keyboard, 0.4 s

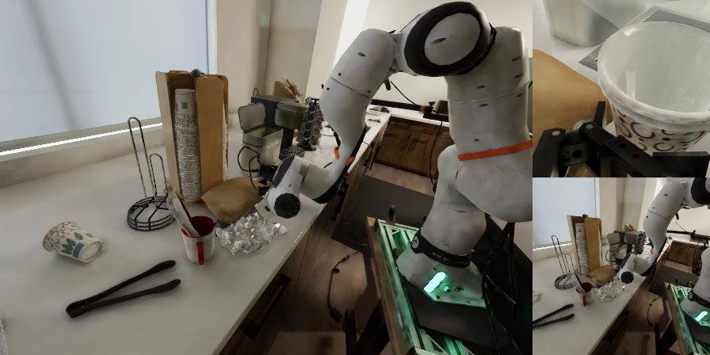R 86 468 757, 0 42 91, 100 0 0, 88. Camera 528, 5 48 88, 100 -10 0

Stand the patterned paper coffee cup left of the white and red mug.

> r2 x6
